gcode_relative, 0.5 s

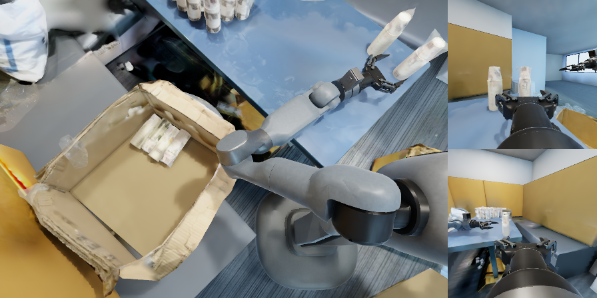R 305 -441 444, 89 39 -25, 41 -91 2, 103. L 474 -128 379, 39 -92 -2, -92 -39 0, 102. Camera -23 470 1091, 28 0 -96, -1 -100 0

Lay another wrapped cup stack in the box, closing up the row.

T2 G91 G1 X23.8 Y-56.7 Z-14.0 A-0.4 B-0.4 C0.1 S84.3
